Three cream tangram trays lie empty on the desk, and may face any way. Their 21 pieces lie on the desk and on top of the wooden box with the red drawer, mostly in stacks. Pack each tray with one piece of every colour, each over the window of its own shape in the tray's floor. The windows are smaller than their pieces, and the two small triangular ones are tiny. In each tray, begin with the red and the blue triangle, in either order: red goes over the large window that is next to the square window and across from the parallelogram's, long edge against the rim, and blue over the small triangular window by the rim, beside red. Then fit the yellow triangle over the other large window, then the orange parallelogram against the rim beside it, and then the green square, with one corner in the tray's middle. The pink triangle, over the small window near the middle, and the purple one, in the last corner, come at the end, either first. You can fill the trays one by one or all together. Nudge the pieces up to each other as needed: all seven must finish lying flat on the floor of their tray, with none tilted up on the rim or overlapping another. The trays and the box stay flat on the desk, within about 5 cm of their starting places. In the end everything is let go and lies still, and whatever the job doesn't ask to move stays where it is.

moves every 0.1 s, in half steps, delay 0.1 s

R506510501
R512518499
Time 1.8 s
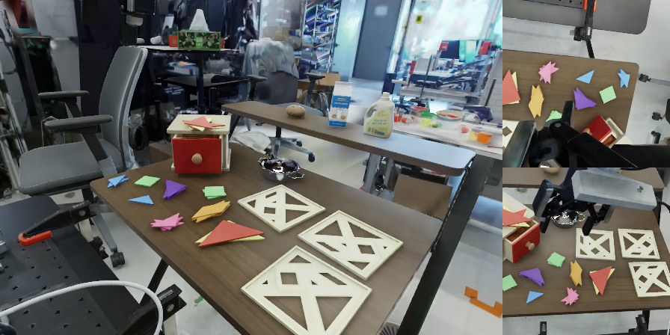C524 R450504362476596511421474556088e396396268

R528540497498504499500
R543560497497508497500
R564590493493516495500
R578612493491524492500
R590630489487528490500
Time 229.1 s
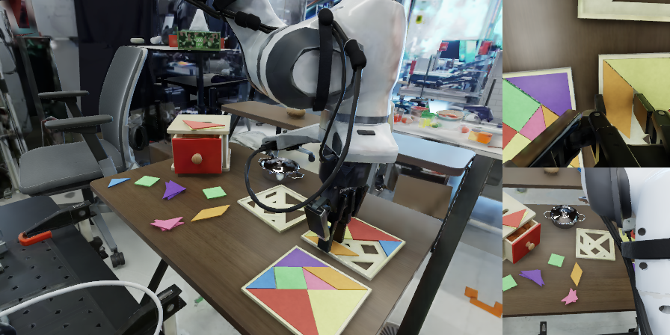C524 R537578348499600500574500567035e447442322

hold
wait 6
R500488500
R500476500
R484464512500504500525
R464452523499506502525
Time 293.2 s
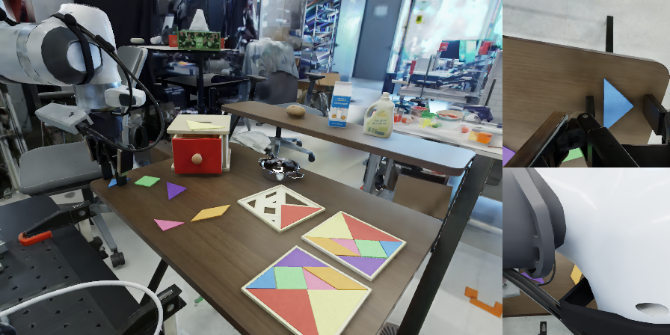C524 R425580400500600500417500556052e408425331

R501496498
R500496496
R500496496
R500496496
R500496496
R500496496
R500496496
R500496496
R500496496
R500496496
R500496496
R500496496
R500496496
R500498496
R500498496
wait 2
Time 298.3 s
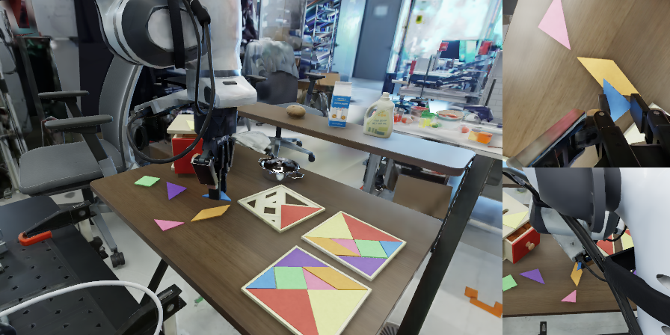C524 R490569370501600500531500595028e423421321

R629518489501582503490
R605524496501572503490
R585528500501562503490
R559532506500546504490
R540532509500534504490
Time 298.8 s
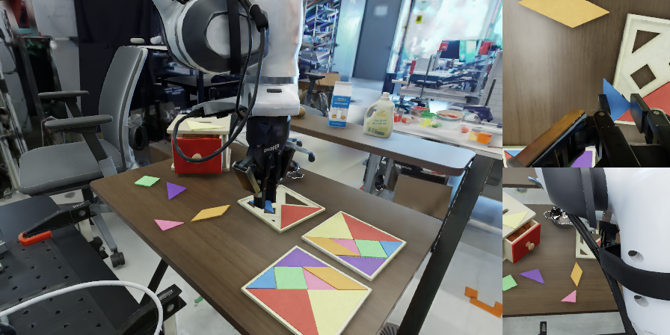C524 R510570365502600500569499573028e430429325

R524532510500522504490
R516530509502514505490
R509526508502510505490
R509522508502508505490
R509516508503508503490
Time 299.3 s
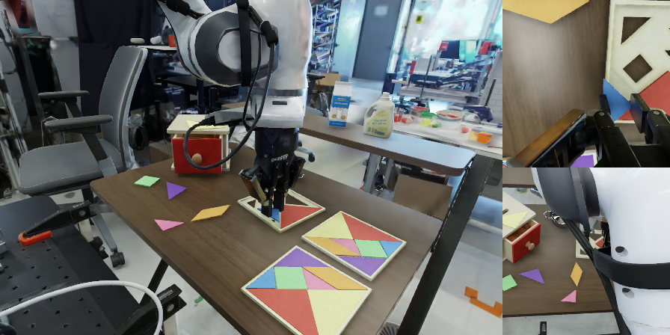C524 R513575365501600499575500566028e432433327

R509512510503508503490
R507508510503506503490
R507508510503506503490
R507508510503506503490
R508508508503506503490
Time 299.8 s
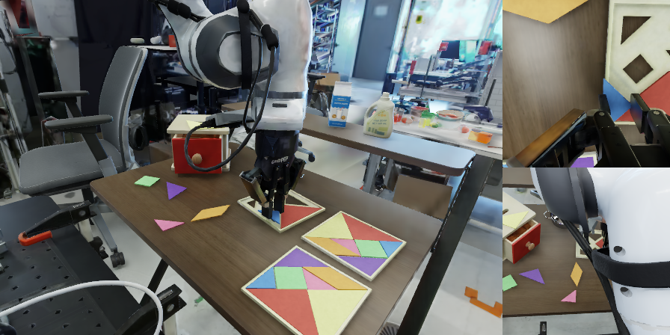C524 R513575365501600498576500565028e432434327

R506508507503504503490
R504506506
R501504503
hold
hold
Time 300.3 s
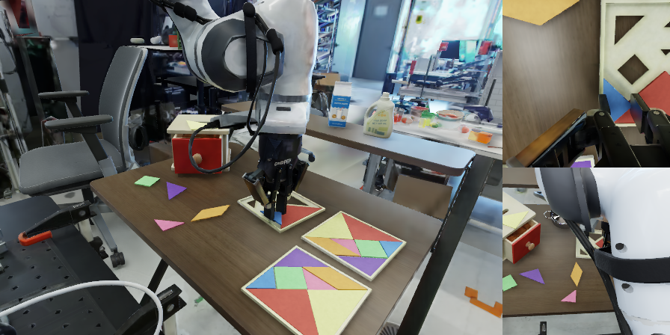C524 R515576366500600500577500564028e434435327

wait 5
R499504502500502500490
R499508502
R499510502
R499512502
R502510501
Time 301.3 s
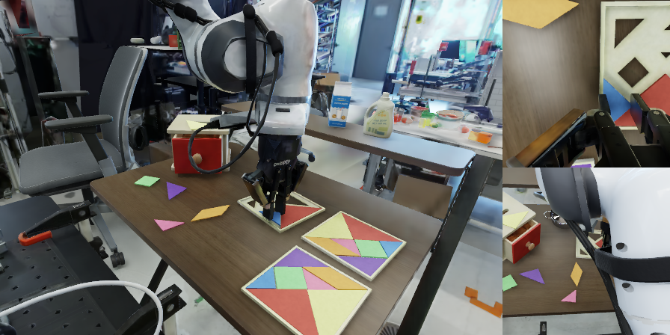C524 R514577367499600500577500563028e434435328

R504508502
R504506502
R504504502
R504504502
R504504502
R504502502
hold
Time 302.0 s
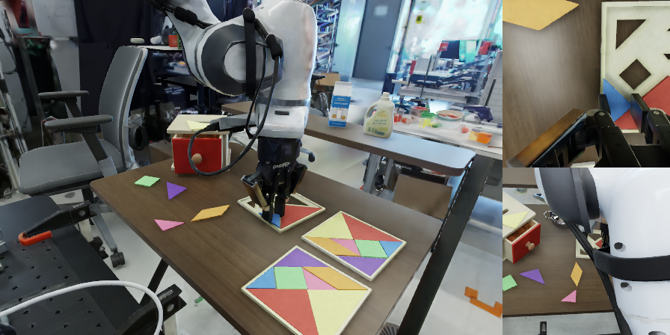C524 R514578367499600500578501563028e434436328

hold
hold
hold
R500500500500502500514
R500500500500502500507
R500500500500502500507
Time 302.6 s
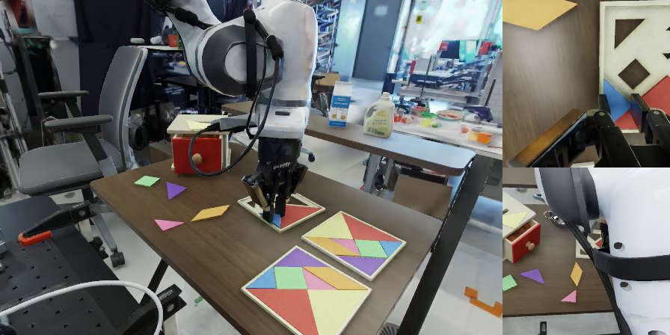C524 R514578367499600500578501563031e434436328

hold
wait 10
R500490500
R500478500
R491458511500496500536
R480438522500492500536
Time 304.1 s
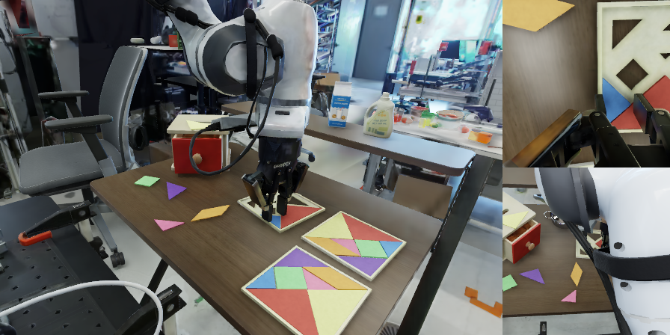C524 R514578367500600500579500562036e434436328

R455420548500486500533
R432408566497480501524
R410404581497476503514
R399406587494476504505
R397408586494476504500
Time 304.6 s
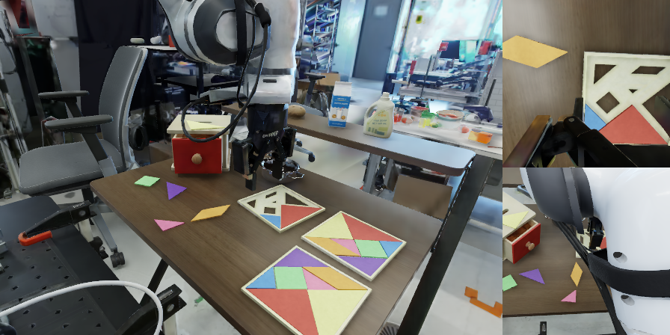C524 R508566381501600503572497569071e428431328

R399412585493476501500
R407414583493476501500
R408414584493476501500
R410420585493476501500
R410426590493476501500
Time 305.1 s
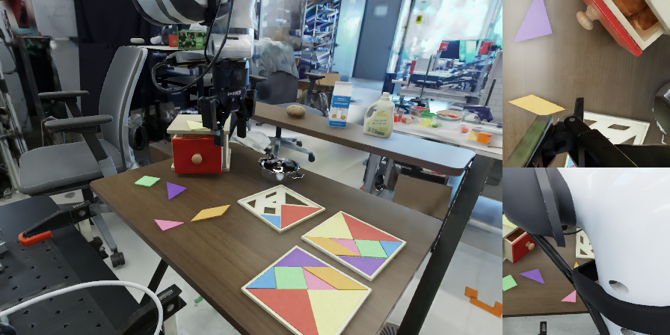C524 R490552402500600503561498579070e418426328

R413446588493476501500
R416462587493476501500
R429486572492478499500
R445508561492482499500
R466528538490486498500
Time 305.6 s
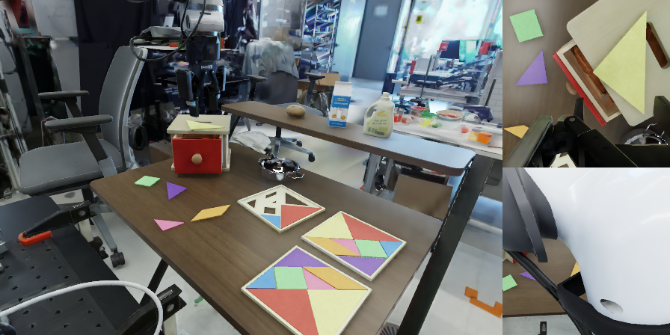C524 R473543421498600504549498587070e413426330

R483538519491490496500
R496540505491494496500
R503536499493496497500
R503528497495496498500
R503522499497496497500
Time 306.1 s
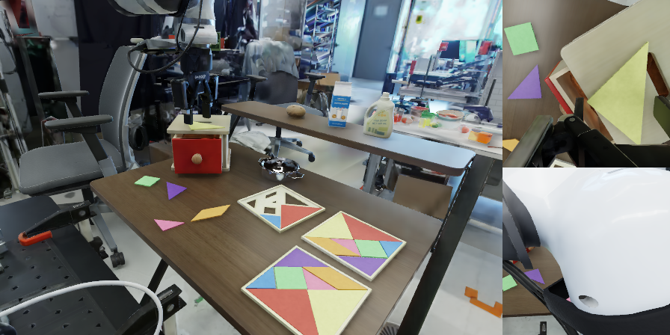C524 R470550424498600501545500589070e412431334

R504516502
R504512502
R503506503
R503504503
hold
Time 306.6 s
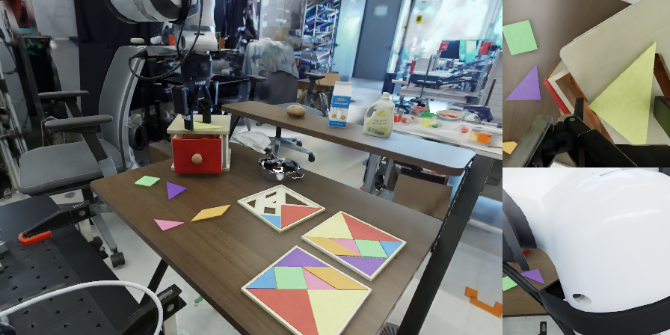C524 R470553424499600500545500589070e412432335

hold
R502500501498496499460
R501500498498496499460
R502502496498498499460
R500502496498498499460
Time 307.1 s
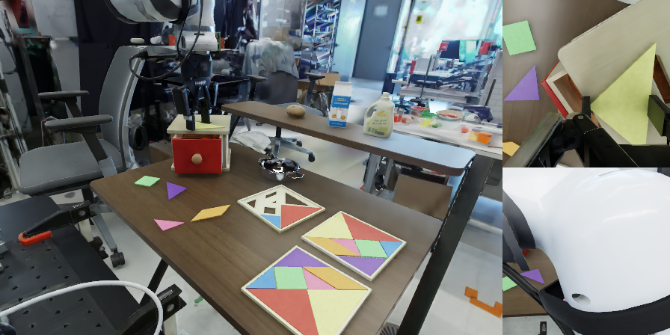C524 R470553425499600500545500589059e412433335

R500502496498498499460
R500502496498498499460
R500502496
R500502496
R500502496
R500502496
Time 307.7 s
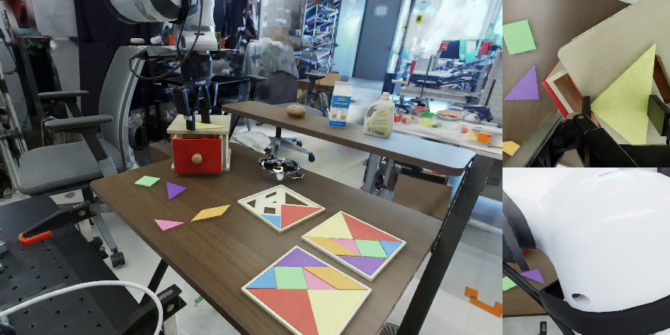C524 R470553425499600500544500590058e412433335

R500502496
R500490496
R500480496
R513460486500502500490
R523440477500506500490
R558434451499512502490
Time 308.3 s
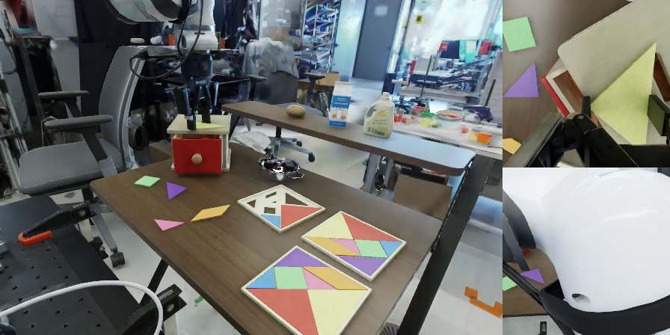C524 R471552424501600500544500590058e413432335

R582436427498518504490
R605452404498520504490
R615466391500522504490
R613478386499520506490
R609482386499520506490
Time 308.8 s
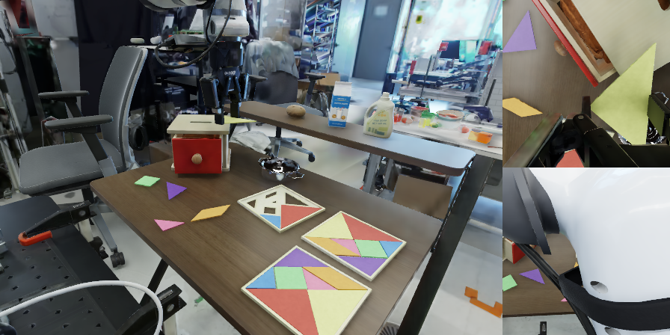C524 R491546413502600499553499585058e419430331

R604482393501520507490
R602482398503522508490
R599496404504522506490
R601510409504522506490
R577558433504520506490
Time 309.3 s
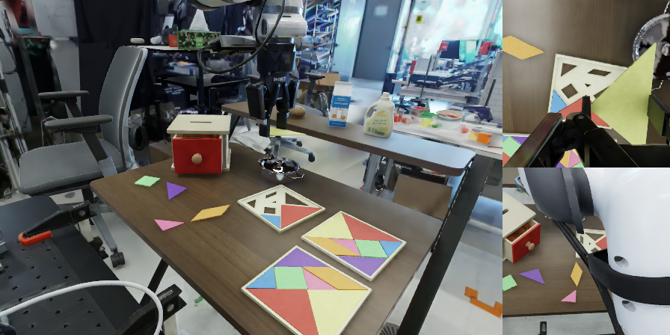C524 R516546392502600498564500577058e428430327

R556600457504520506490
R532624488503520503490
R518632510504520500490
R510614522503518497490
R508590526505518498490
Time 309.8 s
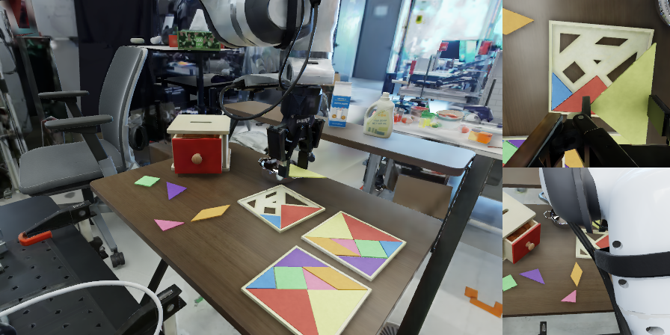C524 R524564381499600498572503570058e436439328

R511556525505516498490
R514530523507514499490
R515514520507512499490
R513506519507510499490
R512504518507508499490
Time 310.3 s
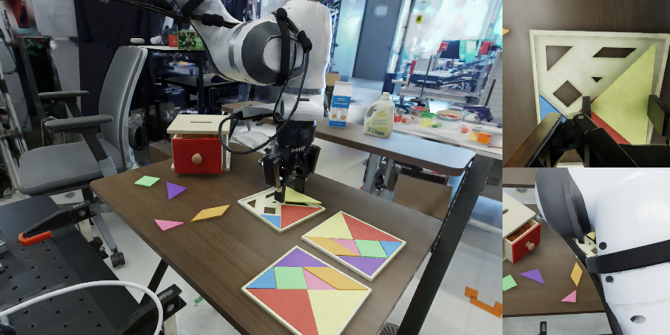C524 R523577382499600497575503566058e438447332

R510504517507508499490
R508502517507508499490
R509498515505508498490
R509494515505508498490
R509492515505506498490
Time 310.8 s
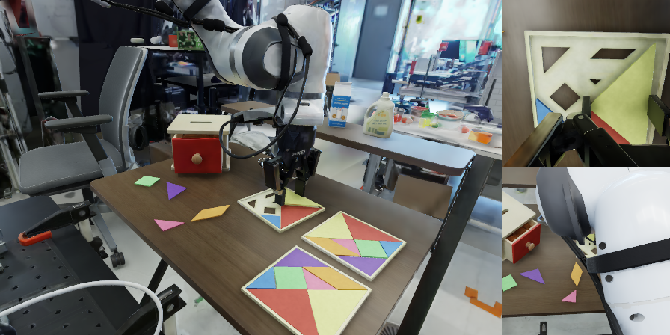C524 R524578382499600497576503565058e439449332

R509492515505506498490
R509492515505506498490
R506494511504506500490
R503496508
R503498503
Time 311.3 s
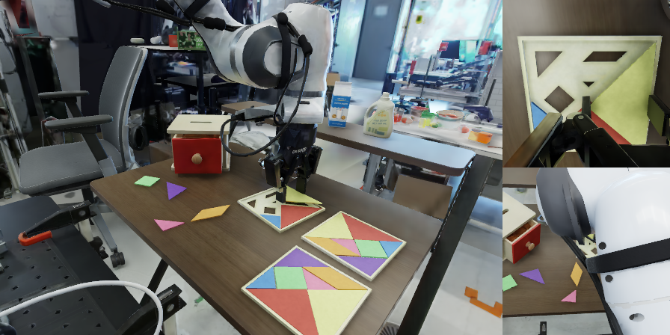C524 R524577384500600499577501564058e439449332

hold
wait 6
R498504499500502500490
R498510499500504500490
R498512499
R500512500
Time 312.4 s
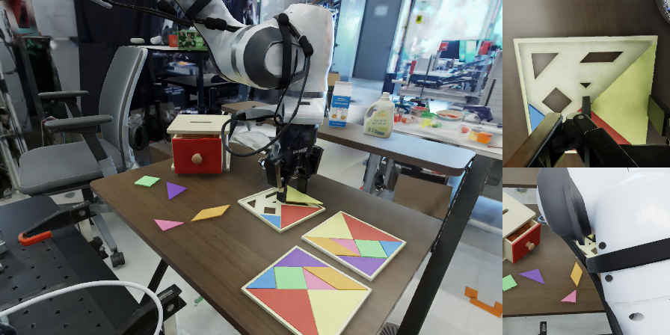C524 R525578384499600500578501562058e439449332

R500510500
R502506501
hold
hold
hold
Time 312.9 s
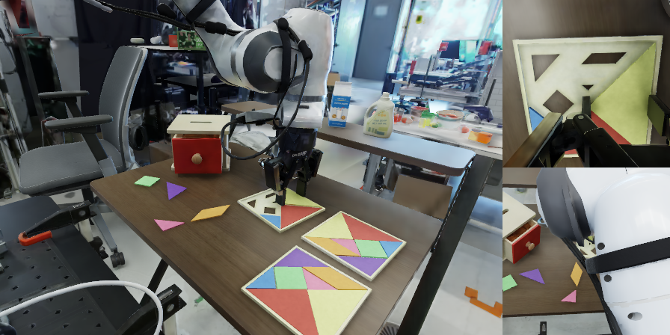C524 R524579384499600499579501562058e439450332

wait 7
R499498502
hold
hold
hold
hold
hold
R499498502500502500514
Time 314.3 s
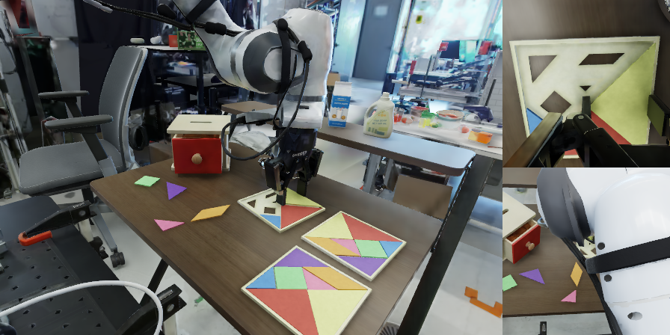C524 R525579384500600500579500562058e439450332

R500500500500502500507
R498500499500500500507
hold
hold
hold
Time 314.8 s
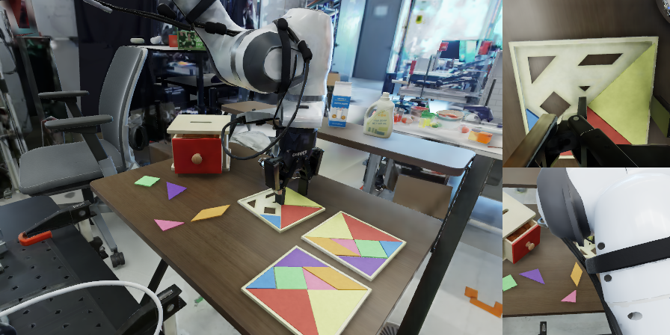C524 R525579385500600500579500561065e439450332

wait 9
R498500499500500500486
R498500499500500500486
R498500499500500500489
hold
R496502498
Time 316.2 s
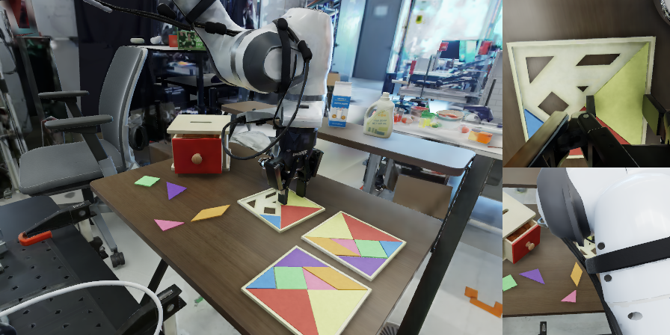C524 R525579385500600500579500561051e439450332

R496500498
R496500498
R496500498
R496500498
R496500498
R496500498
R496500498
R496500498
R497500497
R497500497
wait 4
R496490498
R496478498
R480462491499482502500
R466448487500466500500
R432444475500434500500
R406446465501412498500
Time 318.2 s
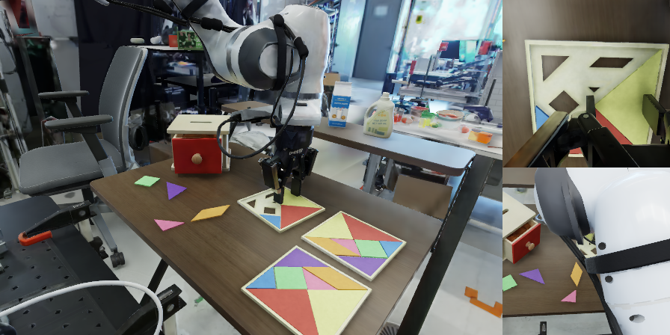C524 R521577384498600500572502569051e438446332

R381456457502396496500
R366464452504388495500
R365470449504384495500
R371472450504384495500
R394476458507398494500
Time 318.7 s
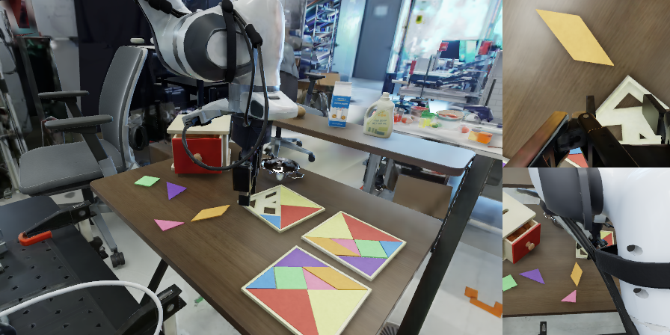C524 R498575376497600497514503599051e431432326

R417480466507410494500
R451488478507434494500
R477496488507454494500
R503502499507474494500
R516508507508486492500
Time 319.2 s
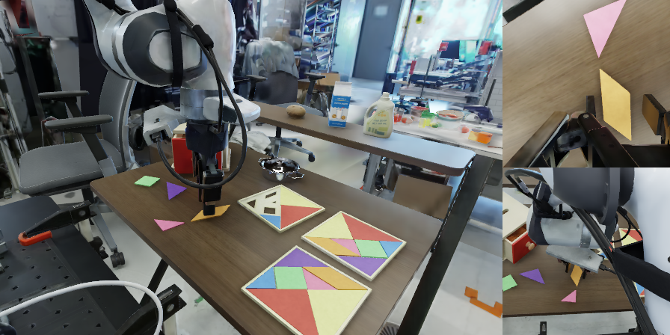C524 R481577369496600497467502594051e427423321

R525508513506492492500
R528510517506496492500
R530512517506498492500
R531512518505498493500
R531508518505498493500
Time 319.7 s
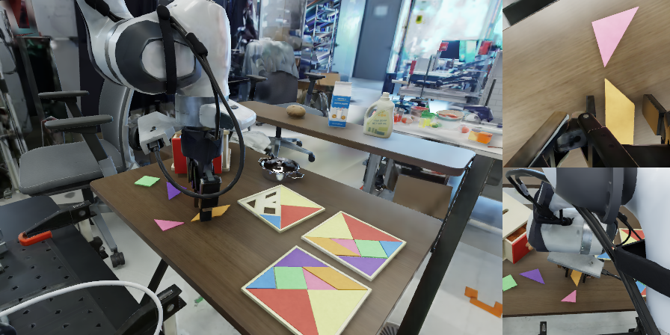C524 R480579368497600497463501593051e428424321

R532502521505498493500
R533500523506498492500
R533498523506500492500
R533498523506500492500
R528500521505500493500
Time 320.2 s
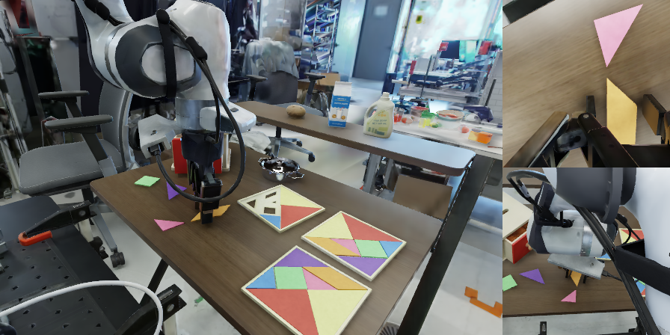C524 R481579368498600498463501593051e429425322

R521500516
R513502510
R506502507
hold
hold
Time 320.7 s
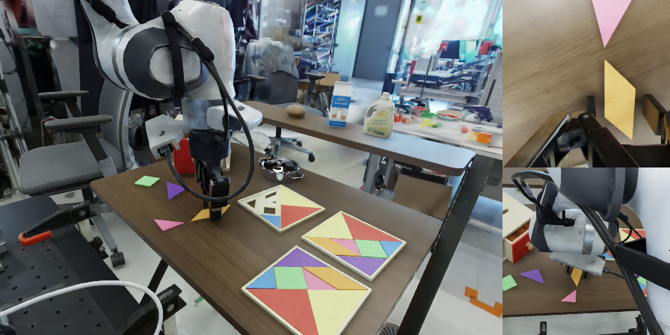C524 R484579370500600500462500593051e430426322

hold
hold
hold
hold
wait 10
R499498497500500500460
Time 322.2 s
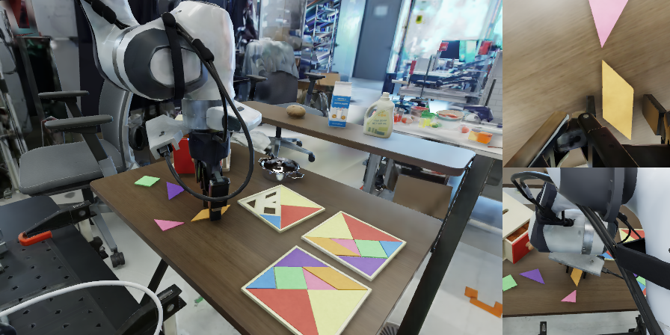C524 R484580371500600500463500593051e430426322

R498500499499500502460
R498500499500500500460
R498500499500500500461
R499500497499500502471
R499500497499500502471
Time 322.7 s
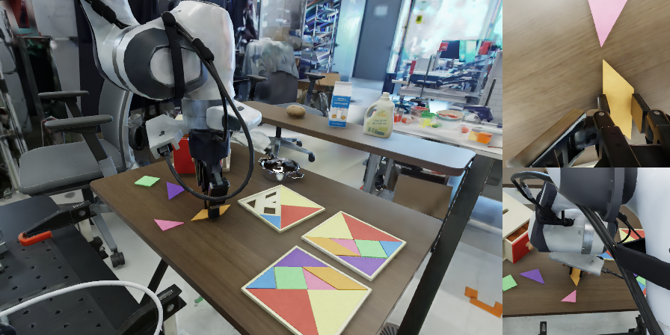C524 R484580371500600500463500593028e430426322

R499500497499500502471
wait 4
R499490497
R499478497
R510462507499496502490
R521446516500492500490
R552444536500482500490
R579450554500476500490
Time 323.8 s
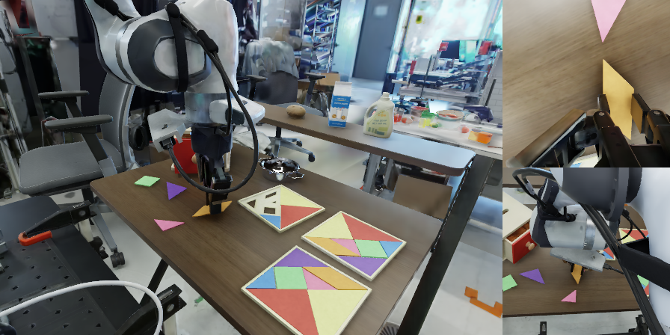C524 R486576371500600499462500592028e430425321

R603468569500472500490
R620486579500470500490
R621508577500470500490
R613524576500470500490
R594536570499472502490
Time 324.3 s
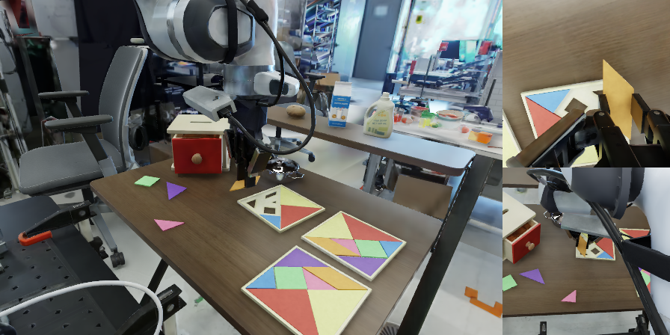C524 R502568381500600499448501586028e434428321

R577540562499474502490
R556538551502480501490
R539536541502486501490
R522534529502490501490
R514532523502492501490
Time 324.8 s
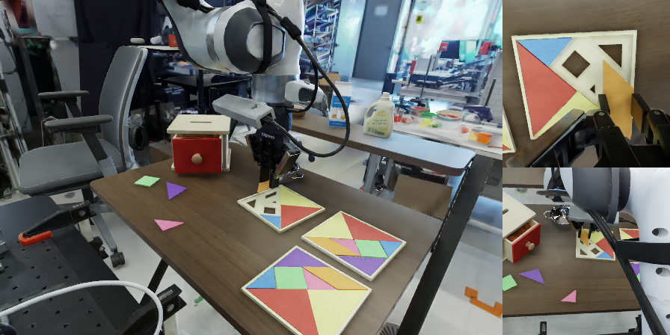C524 R513572388500600499439501579028e440438324

R509528519502494501490
R510524517
R510518517
R510512517
R510510517
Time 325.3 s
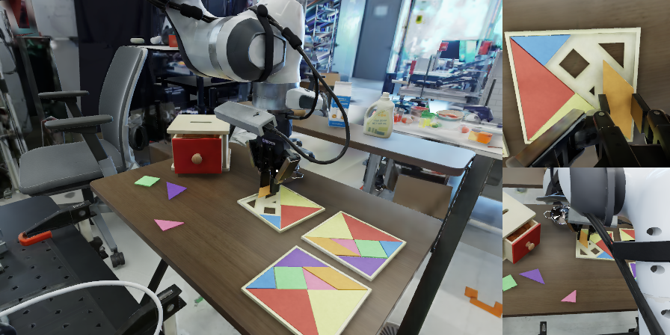C524 R513575388500600498438501579028e441441326

R510510517
R510510513
R508508508
R505506504
hold
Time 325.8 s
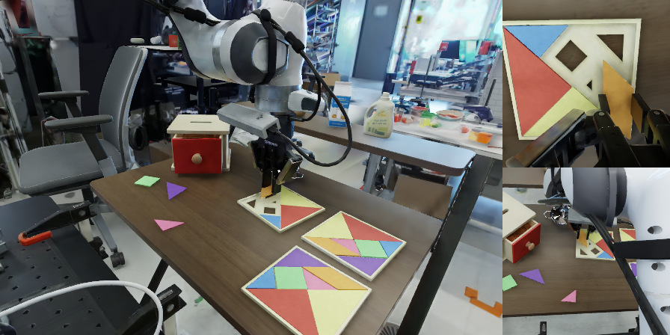C524 R515576390500600500437500578028e443442326

hold
R497498501
R498496499
R498498499
R497498497
R497498497
R497498497
R497498497
R497498497
R497498497
R497498497
R497498497
R497498497
R497498497
R497498497
R497498497
R497498497
R498496499
R498496499
R500496500
hold
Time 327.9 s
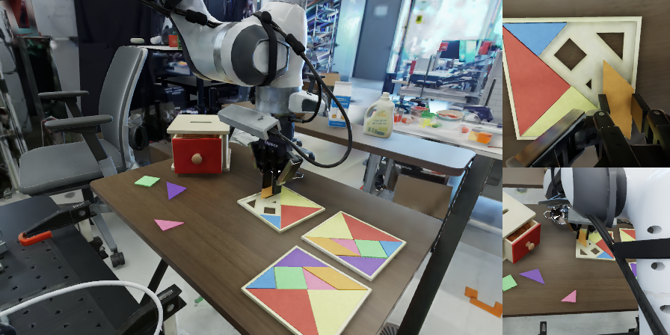C524 R515577390500600500437500577028e443443326

hold
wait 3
R501506498
R501510498500502500490
R501512498
R503514499
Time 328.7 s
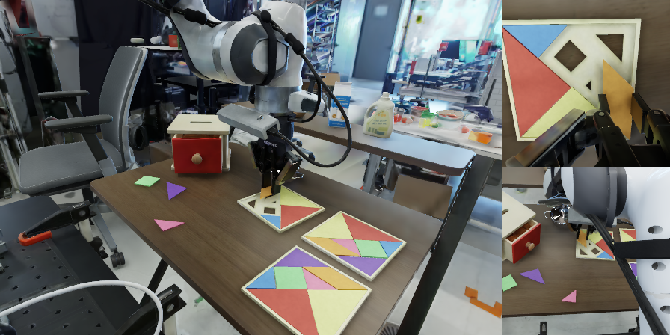C524 R514577390500600500437500577028e443442326

R504512502
R505510502
R505510504
R507508505
R507508505
R507508505
R507508505
R505508504
R504506506
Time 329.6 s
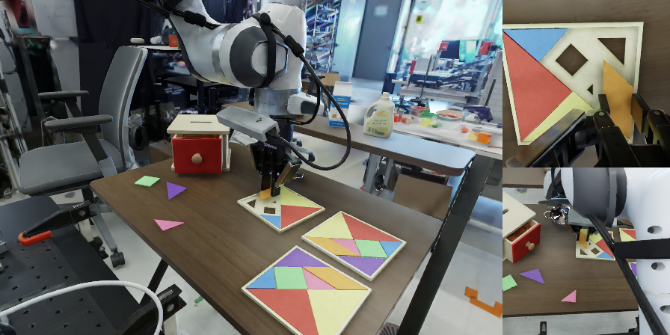C524 R514578389500600499437500578028e443443326

R504502506
R504500506
R502500505
R502500505
hold
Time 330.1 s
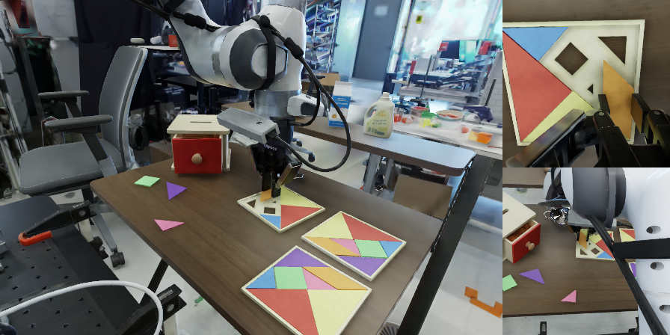C524 R514578390500600500437500578028e443443326

hold
hold
hold
hold
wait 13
R498500499499500502514
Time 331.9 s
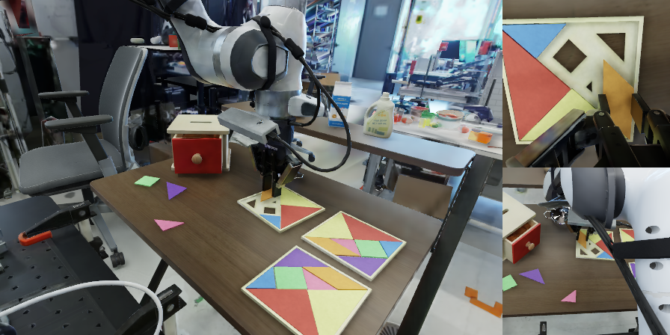C524 R515578390500600500438500578028e443444326

R499500497499500502507
R499500497499500502507
hold
hold
hold
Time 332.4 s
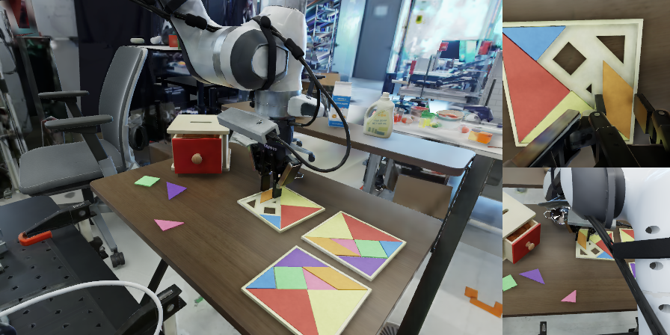C524 R515578390499600500438500578035e443443326

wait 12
R499488502
R497478501
R475464498500494500517
R451452492500490500517
R404454484498482499514
R363458475498476499505
R332466465498472499500
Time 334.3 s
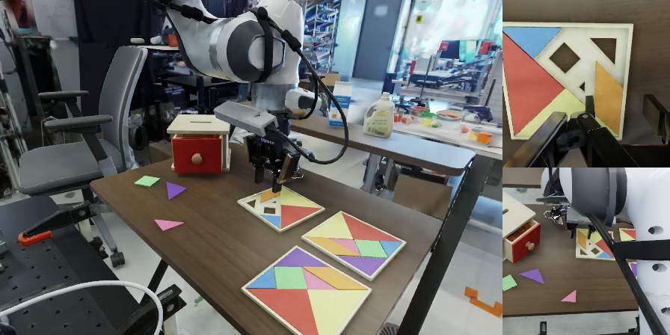C524 R510575391499600500434499575052e441440325

R318474457500470496500
R312476450502468496500
R312476446502468495500
R316476461502468495500
R320474478502468495500
